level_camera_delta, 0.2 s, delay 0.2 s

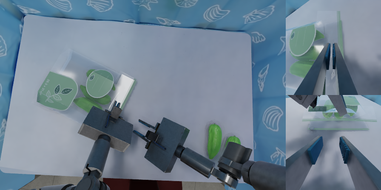R 10 572 -54, -70 62 36, 45 -1 89, 35. L -79 569 27, 8 79 61, 87 25 -43, 5. Camera 637, 4 99 12, 100 -4 0

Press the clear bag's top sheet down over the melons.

R500500500500500500501 L501500499501500501524
